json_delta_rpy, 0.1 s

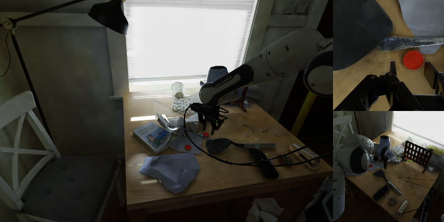R 677 -143 28, -3 -1 -100, 100 3 -3, 47. Camera 282 607 646, 58 -62 -53, -72 -70 3

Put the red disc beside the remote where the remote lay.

{"arm": {"rotation": {"roll": -0.3, "pitch": 0.1, "yaw": 0.1}, "grip": 0.54}}
